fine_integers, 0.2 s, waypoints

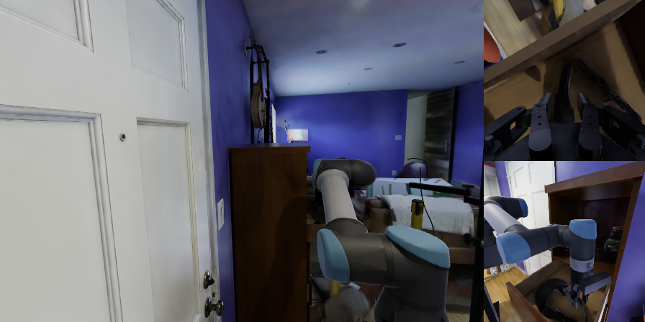R 850 299 -49, 4 -1 -100, -22 -98 0, 36. Camera -618 133 478, 90 43 -12, 43 -90 -3
85042,29873,-4871,31202,-3481,631,3608

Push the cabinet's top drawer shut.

84451,28615,2327,31326,-2253,1695,3586
